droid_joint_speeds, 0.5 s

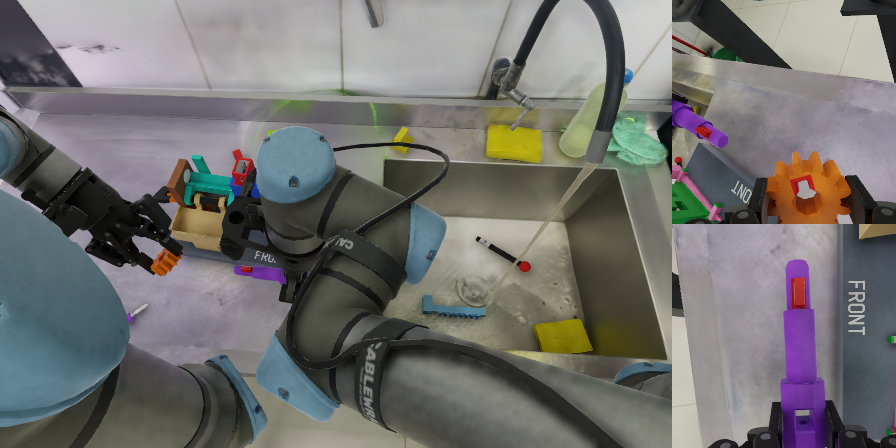R joints -23 -97 -115 -53 92 -19, 314 116 391, 2 12 -99, 100 -8 1, 29. L joints -46 -89 -119 -100 74 211, 326 335 404, -27 -60 -75, -38 78 -49, 53. Camera 73 10 1020, 47 8 -88, 9 -100 -4

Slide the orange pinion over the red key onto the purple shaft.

[0.00, 0.00, 0.00, 0.00, 0.00, 0.00, 1.00, 0.05, -0.17, -0.03, -0.14, -0.13, -0.09, 0.86]
